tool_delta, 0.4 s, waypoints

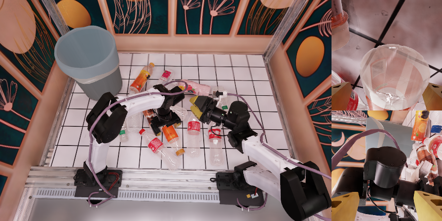R 103 691 410, -84 9 53, 13 99 4, 62. L 0 862 375, 10 97 -20, 89 0 46, 79. Camera 903, -1 87 48, 100 1 0

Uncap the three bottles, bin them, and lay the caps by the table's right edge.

R500500500500500500499 L502502514501500501499
